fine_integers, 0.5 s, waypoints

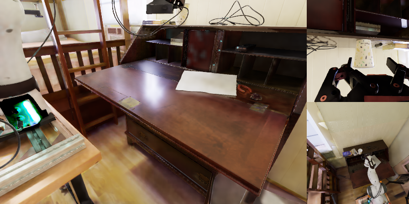R 752 -84 333, 89 18 -42, -20 98 0, 88. Camera -34 -640 281, 65 59 -48, 67 -74 -1
75157,-8390,33297,-1970,19967,1324,8800

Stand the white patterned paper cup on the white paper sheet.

82094,-7312,29334,-2023,19987,1293,8771
